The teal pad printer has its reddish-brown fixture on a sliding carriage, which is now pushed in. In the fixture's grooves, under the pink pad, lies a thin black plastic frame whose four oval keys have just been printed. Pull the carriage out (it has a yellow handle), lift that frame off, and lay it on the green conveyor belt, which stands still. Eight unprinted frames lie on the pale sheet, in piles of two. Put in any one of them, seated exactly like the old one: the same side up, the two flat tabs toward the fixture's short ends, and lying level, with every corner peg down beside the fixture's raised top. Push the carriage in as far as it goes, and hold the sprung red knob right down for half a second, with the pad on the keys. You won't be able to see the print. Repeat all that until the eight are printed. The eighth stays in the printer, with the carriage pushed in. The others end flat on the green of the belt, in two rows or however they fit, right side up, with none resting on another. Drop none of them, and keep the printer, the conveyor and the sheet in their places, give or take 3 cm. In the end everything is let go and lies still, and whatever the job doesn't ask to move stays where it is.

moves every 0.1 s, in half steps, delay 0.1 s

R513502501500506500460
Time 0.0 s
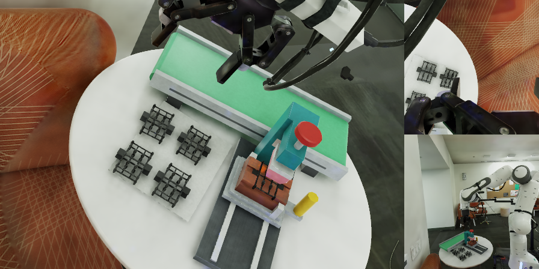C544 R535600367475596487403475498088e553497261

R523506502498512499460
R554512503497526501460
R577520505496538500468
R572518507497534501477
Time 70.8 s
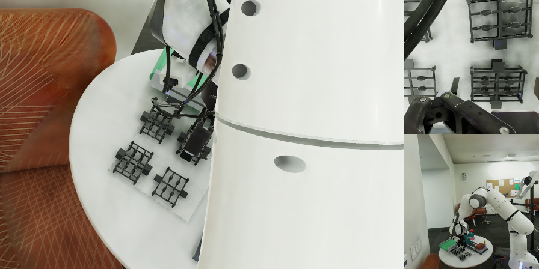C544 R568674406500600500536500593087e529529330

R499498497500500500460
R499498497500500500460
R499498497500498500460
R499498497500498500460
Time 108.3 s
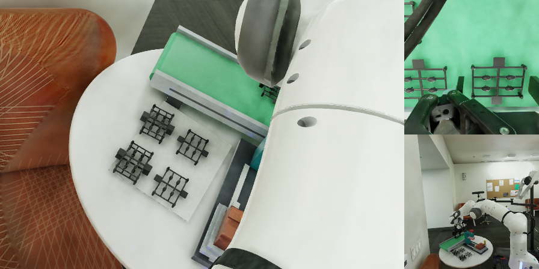C544 R612665445500600500404500526078e561558344

R464444483498524499500
R438438471497534501500
R438448467496530498500
R428456460498534499510
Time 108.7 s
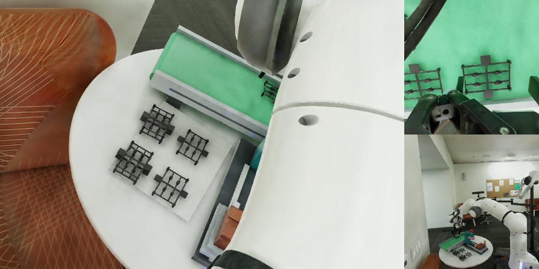C544 R608660445500600501407499537078e558554343

R423464453498540499510
R434472453497536501508
R427472448499540502500
R423472446499544502500
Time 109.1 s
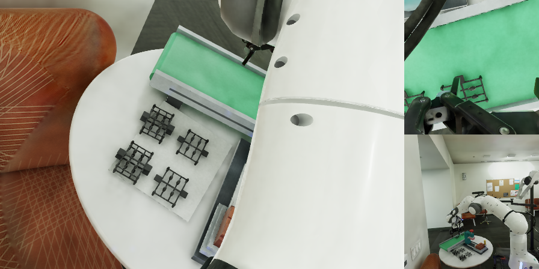C544 R597657442501600500415501552088e550546341

R433474451501538503500
R427476444501540503500
R425478438503544504500
R437482442502538505500
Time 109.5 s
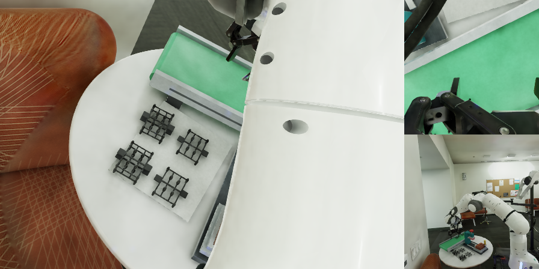C544 R587656437502600499427502568088e543539338

R434486434502540505500
R435488427502544505500
R445488434503540504500
R441490428503542504500
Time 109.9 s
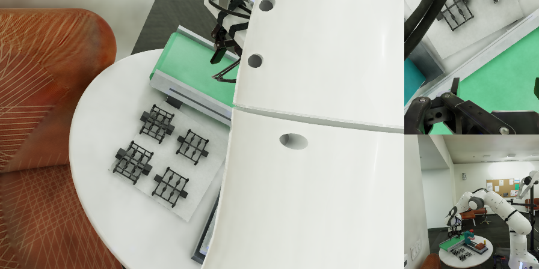C544 R577656430502600499441502581088e536533334

R439492423503544504500
R449492430502540505500
R447494424502542505500
R444494421502544505500
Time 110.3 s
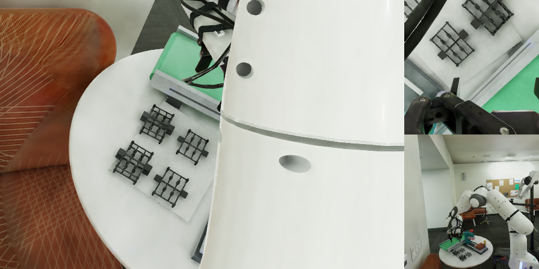C544 R569658422502600499458502591088e530528329

R453492430502540505500
R449494425503542504500
R445496424503546504500
R453494431503540504500
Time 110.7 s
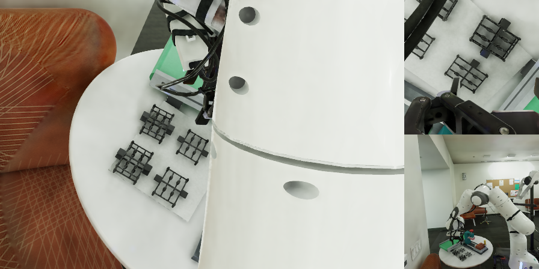C544 R561660413502600499476502597088e526524325

R450496428502542505500
R448498423504544506500
R457496431504540506500
R453502430504542506500
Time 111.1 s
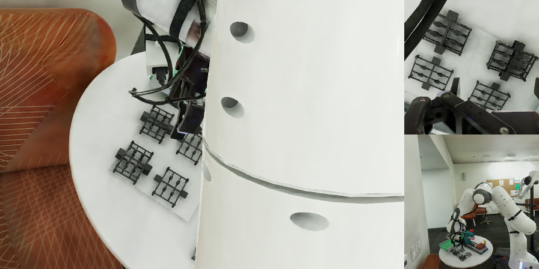C544 R554662404502600499496502600088e521521320

R450504428502544505500
R457504436502540505500
R463510443503538504500
R469512452505536504500
